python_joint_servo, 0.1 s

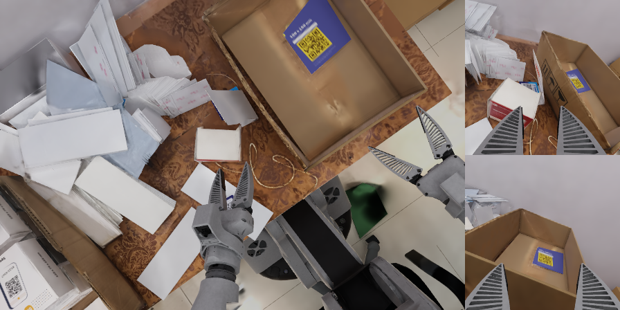R joints -155 17 4 -168 -29 -17 27, 366 -253 240, 94 2 -34, 14 -93 33, 119. L joints 85 38 -8 -132 -112 68 46, 495 99 204, 59 -53 -61, -33 -85 42, 60. Camera 487 107 1050, 5 -3 -100, -57 -82 0
right.servo_j([-2.703, 0.290, 0.069, -2.932, -0.503, -0.301, 0.479])
right.gripper.move(0.119)
left.servo_j([1.480, 0.658, -0.139, -2.299, -1.958, 1.189, 0.808])
left.gripper.move(0.060)

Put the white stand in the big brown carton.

left.servo_j([1.088, 0.764, 0.225, -2.038, -2.224, 0.964, 1.063])
left.gripper.move(0.052)
